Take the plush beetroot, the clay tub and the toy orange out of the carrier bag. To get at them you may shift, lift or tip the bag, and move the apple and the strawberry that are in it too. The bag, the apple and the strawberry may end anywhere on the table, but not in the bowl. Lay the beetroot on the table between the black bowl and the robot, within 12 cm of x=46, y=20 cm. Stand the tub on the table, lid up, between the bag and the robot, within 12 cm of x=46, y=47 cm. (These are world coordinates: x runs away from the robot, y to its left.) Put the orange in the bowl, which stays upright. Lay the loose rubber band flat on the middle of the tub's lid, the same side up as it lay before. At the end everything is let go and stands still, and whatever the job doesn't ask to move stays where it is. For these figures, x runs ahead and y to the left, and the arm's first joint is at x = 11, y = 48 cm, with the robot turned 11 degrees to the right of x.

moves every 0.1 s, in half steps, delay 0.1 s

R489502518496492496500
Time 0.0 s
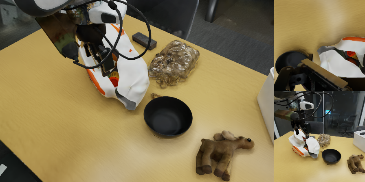C549 R473616372503600509443494582088e379542290

R475504535494482492500
R462506557490470488500
R454506572485462484500
R466506561488468486500
R468506563487466484494
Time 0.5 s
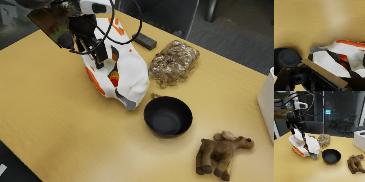C549 R465617382506600504432501573088e379541291

R470504565487464482494
R478502555489468484495
R474500563487466484500
R472498569487462484500
R480496561490468486500
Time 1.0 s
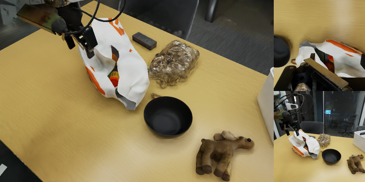C549 R457619392514599499419512558082e380541294

R474498569488466486500
R473500575487462484500
R480498565490468486500
R474502571487464484494
R473502575485462484494
